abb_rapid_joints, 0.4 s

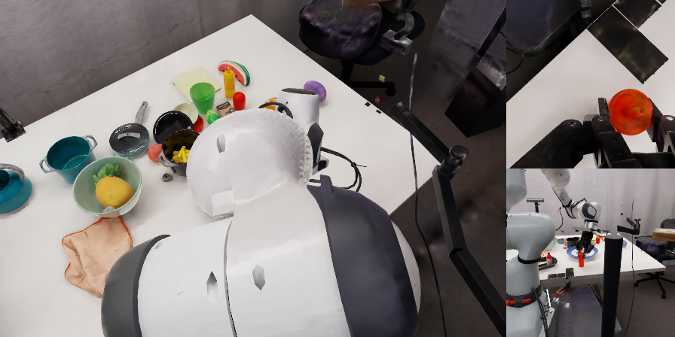R joints 9 26 -47 -123 22 110 -9, 353 -239 78, -35 35 -87, 70 71 0, 33. Camera 142 11 857, 43 -34 -83, -63 -78 -1
MoveAbsJ [8.9,26.0,-46.9,-122.9,22.3,109.5,-9.2], vmax, fine, tool0;
g_MoveTo 33.3;

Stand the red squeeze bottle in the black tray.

MoveAbsJ [11.2,20.2,-50.0,-122.3,17.9,104.5,-5.9], vmax, fine, tool0;
g_MoveTo 0.0;
